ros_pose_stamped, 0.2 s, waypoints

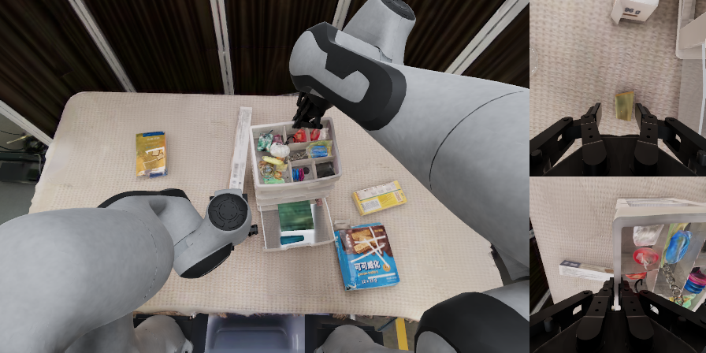R 543 -84 239, -4 35 -94, -98 -18 -2, 5. L 284 77 38, 4 8 -100, 16 -98 -7, 46. Camera 146 -14 849, 37 1 -93, 5 -100 1
right_pose: {position: {x: 0.5429, y: -0.0837, z: 0.2388}, orientation: {x: -0.757, y: 0.630, z: 0.129, w: 0.121}}
right_gripper: {position: 0.0052}
left_pose: {position: {x: 0.2840, y: 0.0770, z: 0.0379}, orientation: {x: -0.996, y: -0.080, z: -0.023, w: 0.037}}
left_gripper: {position: 0.0461}

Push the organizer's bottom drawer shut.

right_pose: {position: {x: 0.5356, y: -0.0840, z: 0.2288}, orientation: {x: -0.751, y: 0.638, z: 0.131, w: 0.113}}
right_gripper: {position: 0.0000}
left_pose: {position: {x: 0.2548, y: 0.0421, z: 0.0924}, orientation: {x: -0.995, y: -0.099, z: -0.015, w: 0.002}}
left_gripper: {position: 0.0381}
